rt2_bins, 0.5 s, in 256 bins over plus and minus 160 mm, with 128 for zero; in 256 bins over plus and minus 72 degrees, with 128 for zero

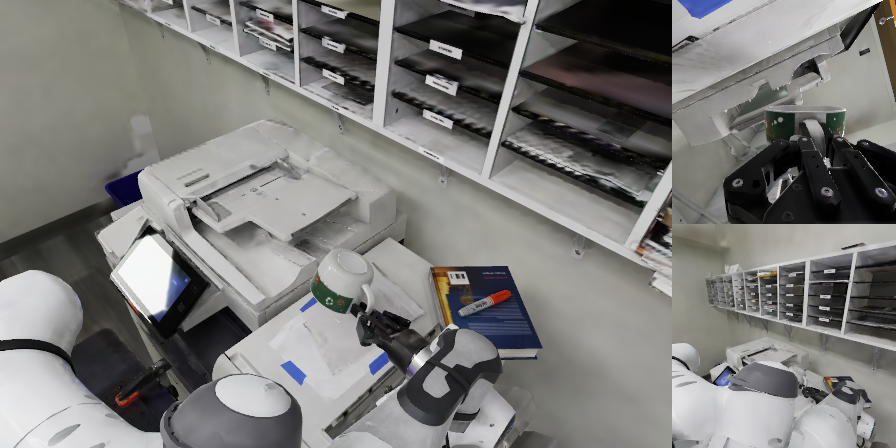R 543 -125 102, 18 98 -10, -89 21 41, 17. Camera 46 -489 864, 57 49 -65, 65 -76 0

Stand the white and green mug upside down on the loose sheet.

0 129 128 86 112 104 134 254
